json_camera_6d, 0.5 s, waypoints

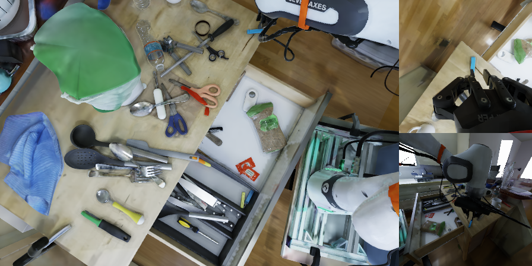R 209 -379 740, 0 14 99, 13 98 -14, 28. Camera 754, 0 -13 -99
{"arm": {"position": [0.209, -0.379, 0.740], "rotation": [0.992, -0.129, 0.018, 0.130, 0.982, -0.136], "gripper": 0.028}}

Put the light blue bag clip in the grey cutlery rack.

{"arm": {"position": [0.207, -0.378, 0.795], "rotation": [0.994, -0.110, 0.011, 0.111, 0.986, -0.125], "gripper": 0.027}}
